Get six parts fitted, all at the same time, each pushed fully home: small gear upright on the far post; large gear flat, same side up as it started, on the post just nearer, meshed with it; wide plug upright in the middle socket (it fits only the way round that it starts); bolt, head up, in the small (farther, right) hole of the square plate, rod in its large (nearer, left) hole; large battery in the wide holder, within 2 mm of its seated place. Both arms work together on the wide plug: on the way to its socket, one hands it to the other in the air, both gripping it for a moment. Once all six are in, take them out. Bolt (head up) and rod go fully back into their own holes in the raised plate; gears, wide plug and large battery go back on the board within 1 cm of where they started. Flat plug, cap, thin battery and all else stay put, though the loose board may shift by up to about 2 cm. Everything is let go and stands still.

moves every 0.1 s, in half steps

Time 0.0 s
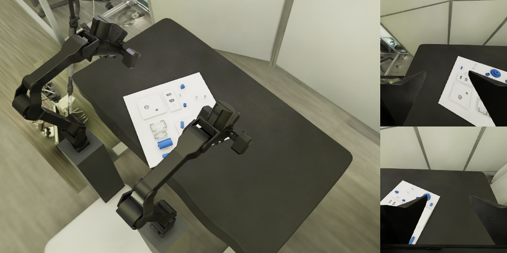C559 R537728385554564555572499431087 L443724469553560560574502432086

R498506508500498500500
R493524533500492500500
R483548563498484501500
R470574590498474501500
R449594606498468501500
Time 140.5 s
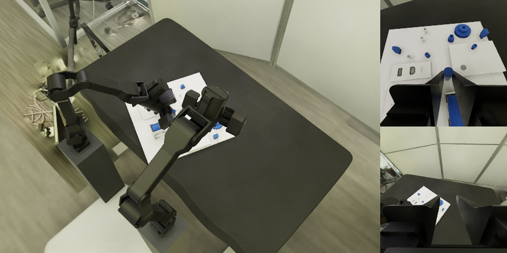C559 R525701389542554573585503448033 L485781429560578516525501403012

L575512431498522511490
L545508455500514507490
L517506482499506503490
L503502498
hold
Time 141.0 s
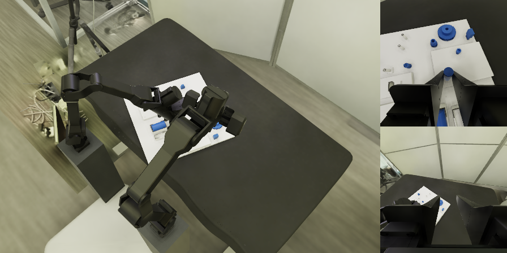C559 R525701389542554573585503448033 L492782422558581511517501401012

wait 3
L500504500
L499508498
L499510498
L501508497
L500506500
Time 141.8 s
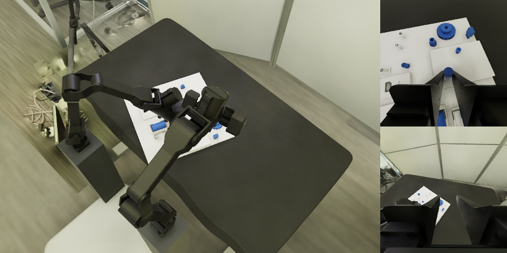C559 R525701389542554573585503448033 L493784421558581510516501401012

L500506500
L498508501
L497510499
L497508499
L496508500
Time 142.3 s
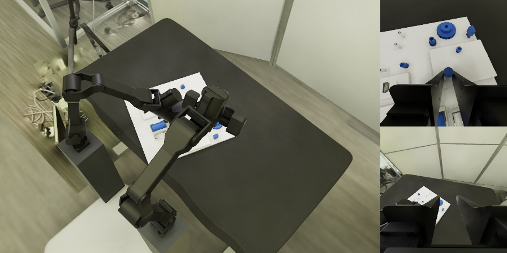C559 R525701389542554573585503448033 L493785421558580510517501401012

L498506501
L500506500501500497490
L500506500502500489490
L499504498503500486490
L497502499504500483490
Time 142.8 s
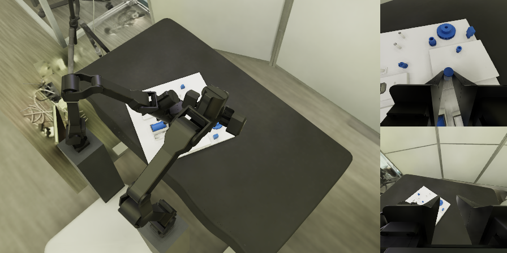C559 R525701389542554573585503448033 L492786421564576511517501401012

L497500499504502481490
L497502499503500482490
L497502499501500483490
L497504499501500490490
L497506499
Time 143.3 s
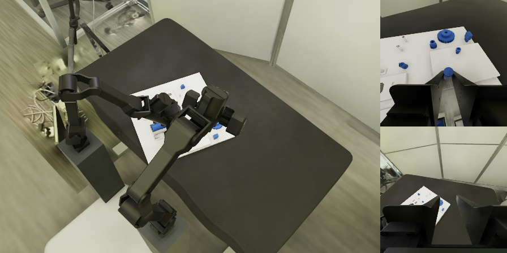C559 R525701389542554573585503448033 L492787421573567513516501401012

L497508499
L498506501
L500506500
L500506500
hold
